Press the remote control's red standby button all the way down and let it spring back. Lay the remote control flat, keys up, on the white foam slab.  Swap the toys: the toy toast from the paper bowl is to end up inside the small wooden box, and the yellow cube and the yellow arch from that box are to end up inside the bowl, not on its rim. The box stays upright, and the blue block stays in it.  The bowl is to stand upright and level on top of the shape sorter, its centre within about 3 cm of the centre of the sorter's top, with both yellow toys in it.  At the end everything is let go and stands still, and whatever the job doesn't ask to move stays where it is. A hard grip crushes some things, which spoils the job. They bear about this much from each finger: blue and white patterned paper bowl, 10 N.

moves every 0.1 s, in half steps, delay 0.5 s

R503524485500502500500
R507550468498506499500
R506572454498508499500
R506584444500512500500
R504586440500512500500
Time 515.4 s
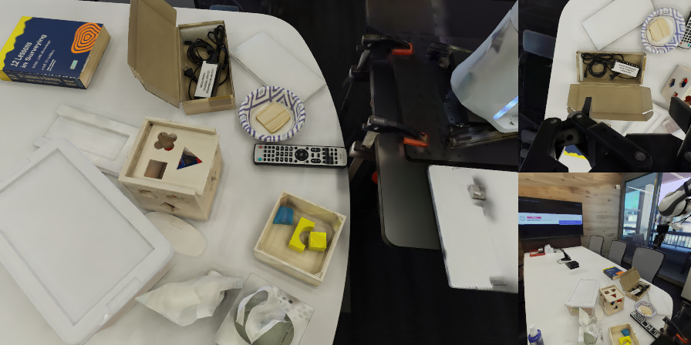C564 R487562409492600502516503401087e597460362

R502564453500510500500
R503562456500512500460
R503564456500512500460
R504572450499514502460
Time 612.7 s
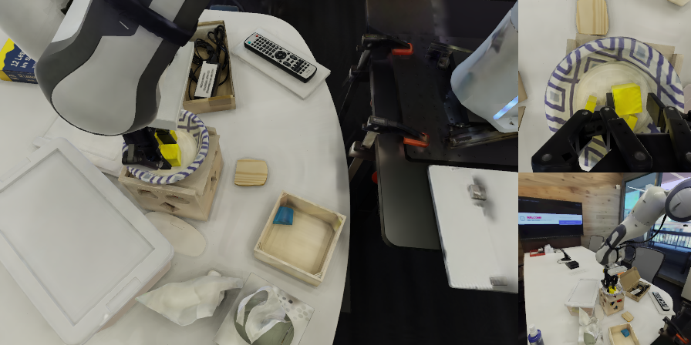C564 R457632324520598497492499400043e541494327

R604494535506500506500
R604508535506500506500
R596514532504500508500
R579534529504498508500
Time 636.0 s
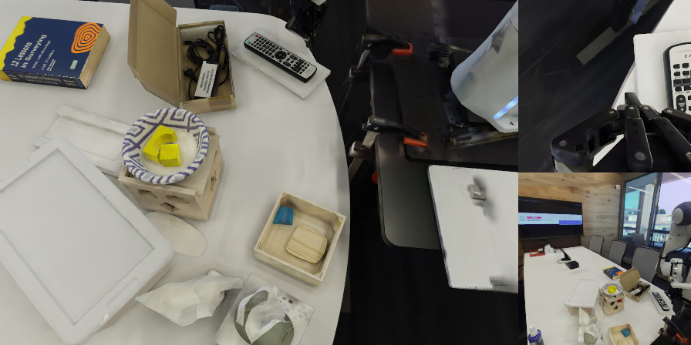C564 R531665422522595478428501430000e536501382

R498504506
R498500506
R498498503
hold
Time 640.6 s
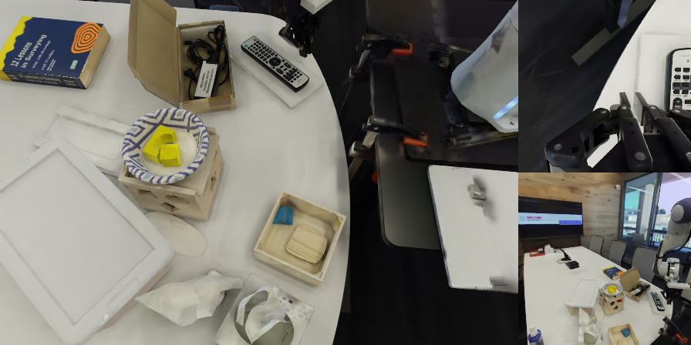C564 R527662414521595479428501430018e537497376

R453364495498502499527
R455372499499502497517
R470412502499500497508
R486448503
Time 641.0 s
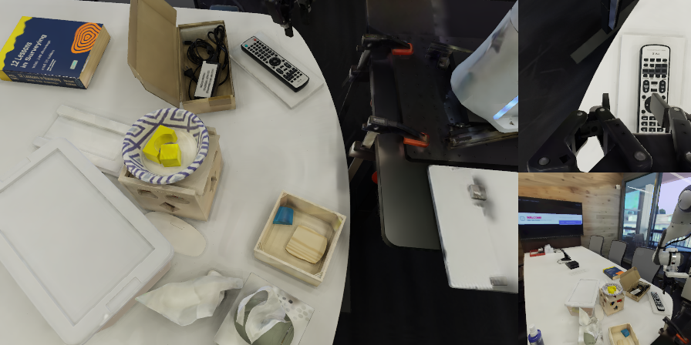C564 R518640415521595478429500430061e546484370

R498478506
R506494509502500494500
R506496509502500494500
R506496509502500494500
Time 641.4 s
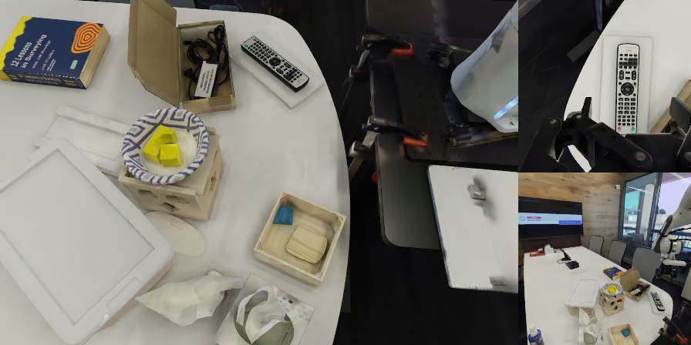C564 R510622413520595477428498430088e554476366

R503496507
R498498506
R497498505
R497500505
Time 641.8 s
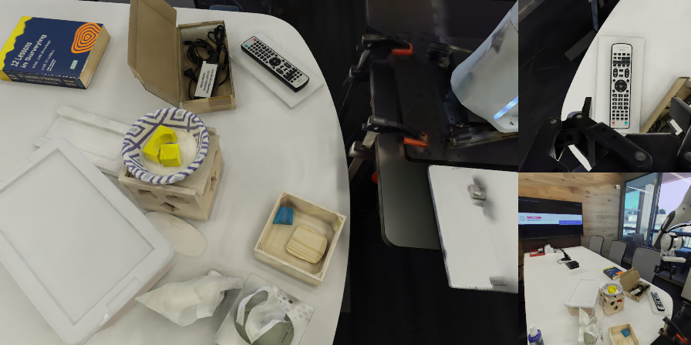C564 R510620413520595477428498430088e557474366

R499502504
R501504503
R501504503
hold
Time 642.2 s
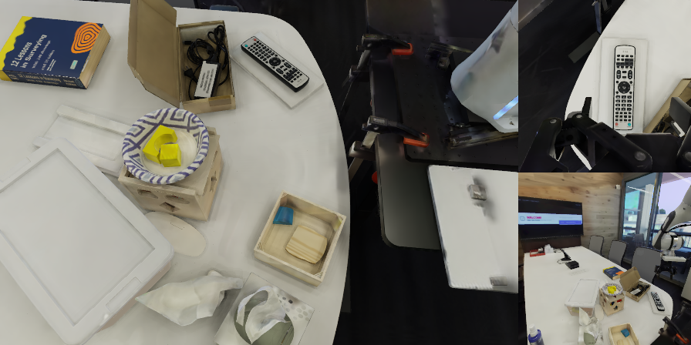C564 R510619413521595478428500430088e557474366

hold
hold
hold
hold
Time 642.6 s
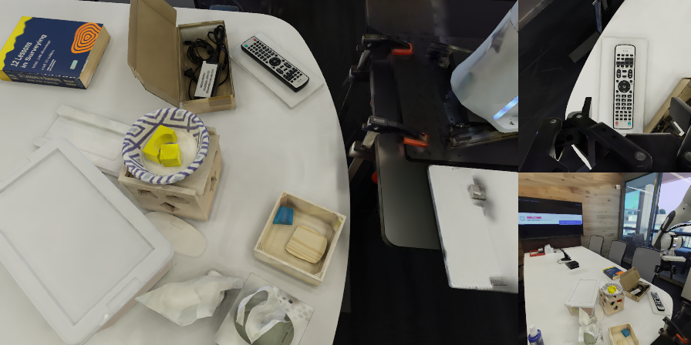C564 R510619414522595478428500430088e557474366

hold
hold
hold
hold
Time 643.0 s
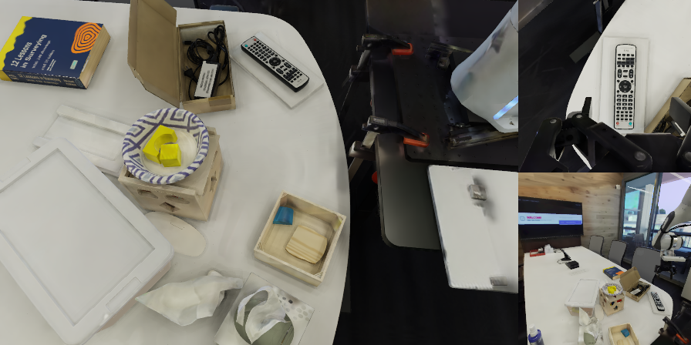C564 R510619414522595478428500430088e556474366

hold
hold
hold
hold
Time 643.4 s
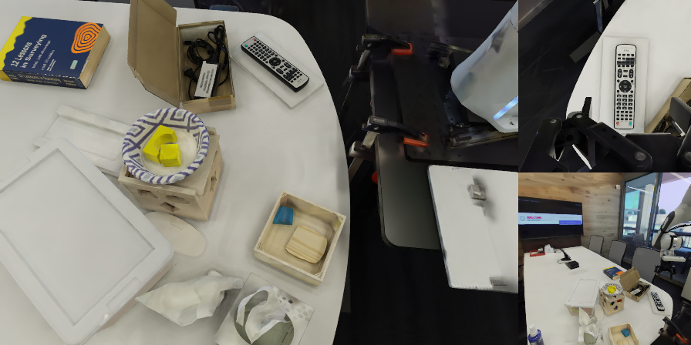C564 R510619414522595478428500430088e556474366

hold
hold
hold
hold
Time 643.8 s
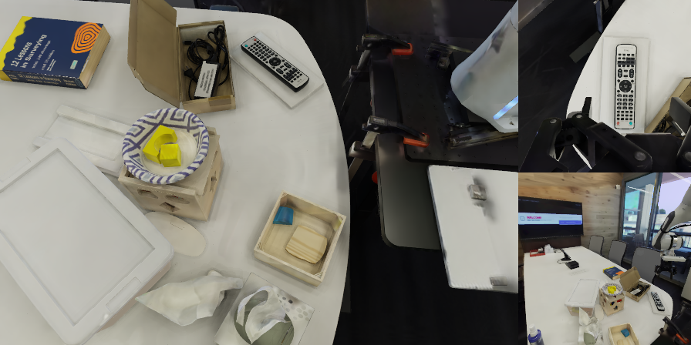C564 R510619414522595478428500430088e556474366

done
